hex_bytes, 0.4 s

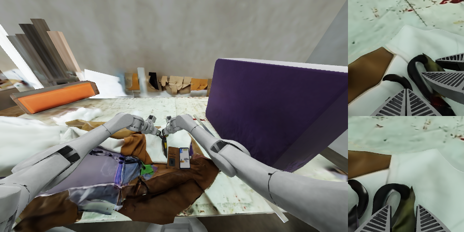R -62 619 667, -24 76 60, 93 1 37, 35. L -138 587 629, 23 77 60, 93 0 -36, 0. Base. Camera 711, 0 55 83, 100 0 0

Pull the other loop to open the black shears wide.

800800800800800800FFF7E1818857801805805FFF800800800
